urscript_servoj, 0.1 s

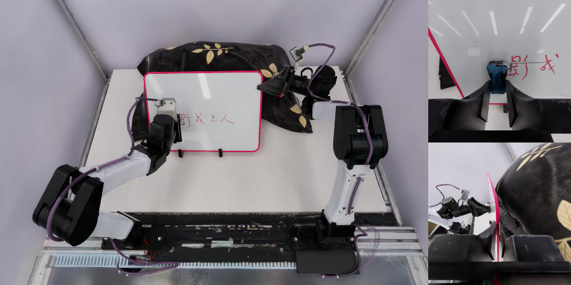R joints 1 121 74 59 -69 49, 473 -124 215, 32 94 7, 75 -20 -63, 8. L joints -25 82 36 17 -21 -11, 372 191 113, 89 -2 -45, -3 -100 0, 27. Camera -111 13 855, 49 3 -87, 1 -100 -3
servoj([0.0194, 2.1188, 1.2965, 1.0216, -1.2130, 0.8605]) # right
rq_move(232) # right
servoj([-0.4381, 1.4304, 0.6265, 0.3048, -0.3681, -0.1874]) # left
rq_move(175) # left

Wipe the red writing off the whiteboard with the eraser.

rq_move(249) # right
servoj([-0.6195, 1.5519, 0.7966, 0.2211, -0.5545, -0.3094]) # left
rq_move(194) # left
